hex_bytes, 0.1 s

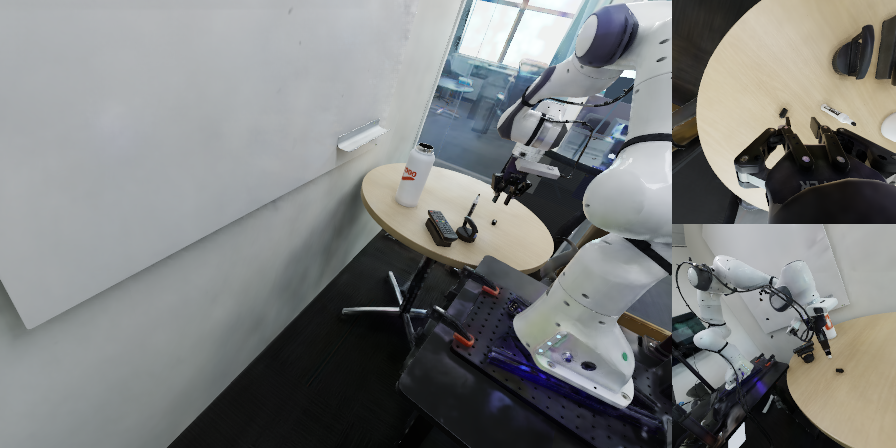R 700 473 1029, -3 100 -4, -100 -3 6, 40. Camera 581, 11 55 83, 98 -19 0

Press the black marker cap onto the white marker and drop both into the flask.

7E47E580F7DC8798BD8B1
